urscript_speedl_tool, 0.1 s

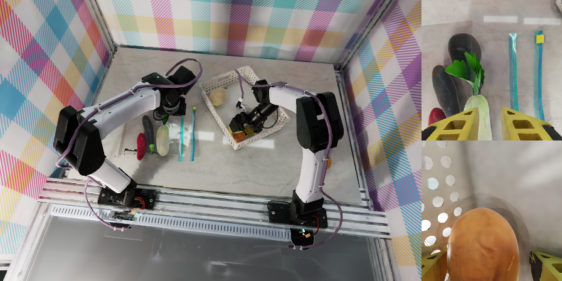R 127 824 470, -57 79 -22, 74 62 27, 69. L -130 713 505, -13 89 44, 99 15 0, 18. Camera 860, 2 88 47, 100 -2 0

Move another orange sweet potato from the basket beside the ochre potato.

speedl(in_tool([0.002, -0.017, 0.004, 0.12, 0.06, -0.02]), a=5) # right
rq_move(181) # right
speedl(in_tool([0.000, 0.000, 0.000, 0.00, 0.00, 0.00]), a=5) # left
rq_move(208) # left
